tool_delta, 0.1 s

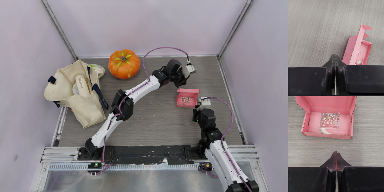R 295 888 406, -4 45 89, 100 0 4, 0. L 242 815 564, 83 51 24, 27 1 -96, 0. Camera 962, -2 87 50, 100 2 0

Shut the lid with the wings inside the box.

R500500500500500500500 L501506517502499497500
